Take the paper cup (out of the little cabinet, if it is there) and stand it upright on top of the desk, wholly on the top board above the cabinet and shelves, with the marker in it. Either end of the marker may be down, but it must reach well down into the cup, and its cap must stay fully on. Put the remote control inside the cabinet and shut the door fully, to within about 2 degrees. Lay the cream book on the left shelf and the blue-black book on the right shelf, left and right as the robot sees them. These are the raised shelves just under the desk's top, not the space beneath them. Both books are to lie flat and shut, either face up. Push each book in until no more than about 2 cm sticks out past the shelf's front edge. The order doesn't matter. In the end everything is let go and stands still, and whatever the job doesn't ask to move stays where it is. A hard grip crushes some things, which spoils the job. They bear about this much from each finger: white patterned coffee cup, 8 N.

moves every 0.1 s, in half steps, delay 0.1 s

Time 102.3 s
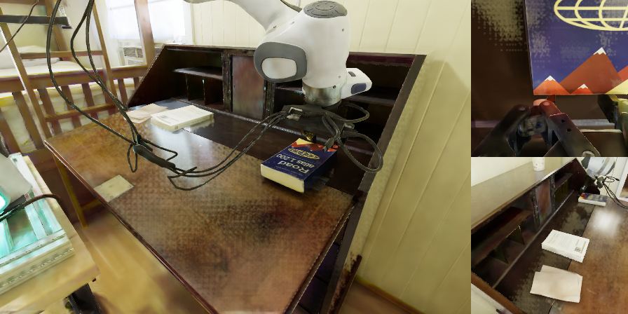C527 R559570398527590533423499564045e436460379

R455494476
R466492486
R471494491
R481488498
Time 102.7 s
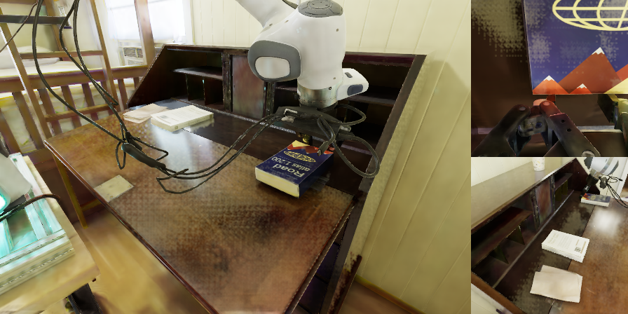C527 R556570396526591533423499564045e434457378

R487480505
R489458505
R489440505500502498500
R477434491507510504523
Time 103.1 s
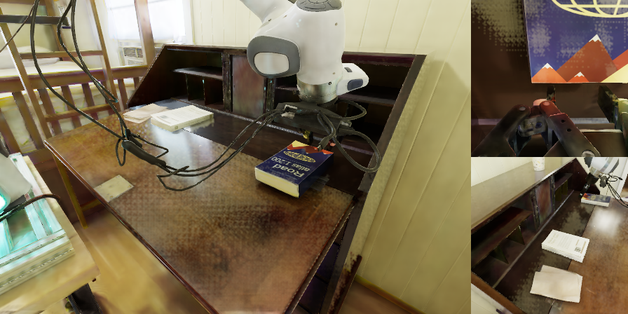C527 R558565398528589535423500563045e433455377

R463436476513520511523e469438475
R447448459519528520520e469434464
R436458450527532524511
R430464447531536525500
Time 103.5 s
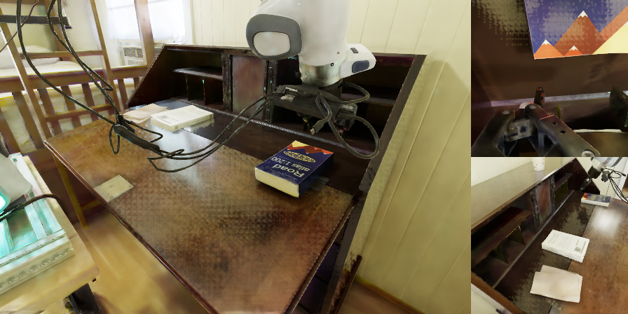C527 R557556395529588537429494570068e431450375

R429466451533538527500
R428468456535538526500
R427470460537538526500
R427474460537540524500
